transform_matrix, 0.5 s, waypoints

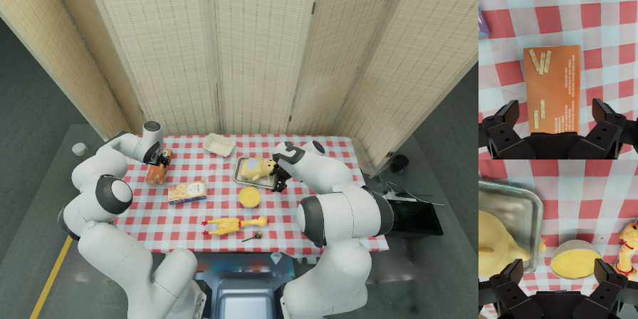R 502 -128 128, -4 49 -87, -100 -3 3, 85. L 603 486 100, 1 24 -97, 7 97 24, 85. Camera -83 10 1198, 56 2 -83, 4 -100 0
right matrix: 0.015 -0.999 -0.040 0.502 -0.874 -0.032 0.485 -0.128 -0.486 0.028 -0.874 0.128; gripper: 0.085
left matrix: -0.997 0.073 0.015 0.603 0.075 0.968 0.238 0.486 0.003 0.239 -0.971 0.100; gripper: 0.085

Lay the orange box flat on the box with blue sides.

right matrix: 0.290 -0.947 -0.135 0.304 -0.856 -0.320 0.405 -0.073 -0.427 -0.002 -0.904 0.081
left matrix: -0.998 0.069 0.013 0.603 0.070 0.971 0.228 0.484 0.003 0.229 -0.973 0.100
